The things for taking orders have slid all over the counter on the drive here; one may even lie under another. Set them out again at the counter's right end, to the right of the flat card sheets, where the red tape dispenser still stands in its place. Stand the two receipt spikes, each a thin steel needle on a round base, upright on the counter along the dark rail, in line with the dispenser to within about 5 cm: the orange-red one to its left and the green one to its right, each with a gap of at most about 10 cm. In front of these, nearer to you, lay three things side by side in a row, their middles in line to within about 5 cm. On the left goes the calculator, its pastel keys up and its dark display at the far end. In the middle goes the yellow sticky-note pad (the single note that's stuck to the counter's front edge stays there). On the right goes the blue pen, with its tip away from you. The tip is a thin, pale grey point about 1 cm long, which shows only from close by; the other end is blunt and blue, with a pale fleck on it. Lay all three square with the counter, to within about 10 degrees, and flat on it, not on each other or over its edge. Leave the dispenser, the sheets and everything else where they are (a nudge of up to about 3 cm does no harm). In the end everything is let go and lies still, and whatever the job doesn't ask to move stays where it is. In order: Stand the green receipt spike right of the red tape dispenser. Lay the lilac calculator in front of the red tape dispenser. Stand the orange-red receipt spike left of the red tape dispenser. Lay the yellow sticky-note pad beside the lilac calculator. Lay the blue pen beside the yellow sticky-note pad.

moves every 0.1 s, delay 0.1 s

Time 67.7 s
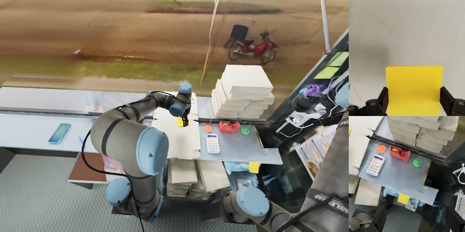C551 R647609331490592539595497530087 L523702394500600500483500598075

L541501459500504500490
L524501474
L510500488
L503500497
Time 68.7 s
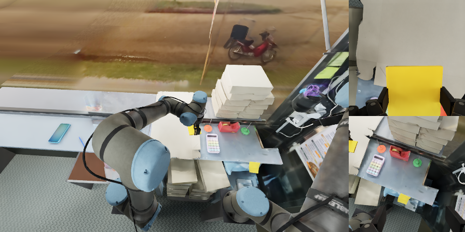C551 R647609331490592539595497530087 L539702381500600500488500599075

L598527501499508500490
L616538490499509500490
L622547477500510500490
L614551466500509500490
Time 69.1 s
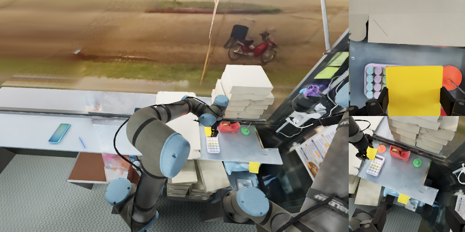C551 R647609331490592539595497530087 L573712380500600500498500600075

L593547463500507500490
L560533472500505500490
L527517486
L506505497
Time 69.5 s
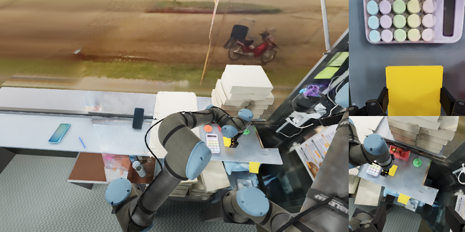C551 R647609331490592539595497530087 L604726369500600500507500600075

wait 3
L500504500
L500507500
L500511500
L499514500
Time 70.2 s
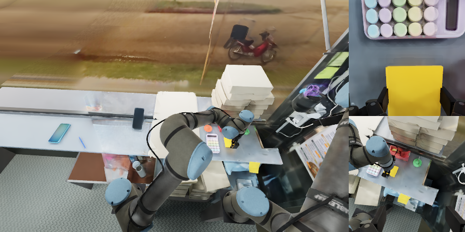C551 R647609331490592539595497530087 L605728369500600500507500600075

L499515500
L499515500500499501490
L499511499
L499509499
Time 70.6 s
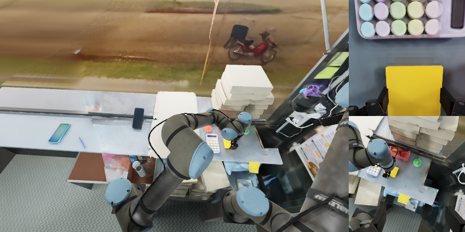C551 R647609331490592539595497530087 L605733369500600500507500600075

L500505499
L499506499
L499505499
L499504499
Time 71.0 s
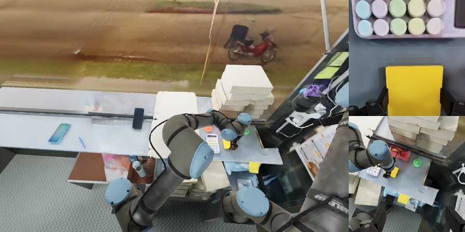C551 R647609331490592539595497530087 L605734369500600500506500600075

L499503499
L499502499
L499502499500500500514
L499501499500500500513
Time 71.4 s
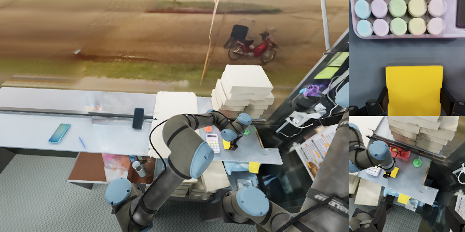C551 R647609331490592539595497530087 L605735369500600500506500600075

L500501499500500500513
L500500500500500500509
L500497500
L500495500
